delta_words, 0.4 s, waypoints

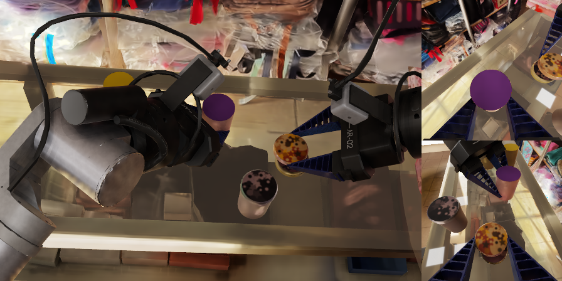R 174 690 385, -80 59 9, 11 0 99, 49. L 62 700 429, 58 60 54, 68 0 -73, 41. Camera 738, 7 87 49, 100 -8 0

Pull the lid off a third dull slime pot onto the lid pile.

R right 11 down 20 away 2 cw 1 close 43 L right 32 down 14 away 40 tipaway 0 close 41
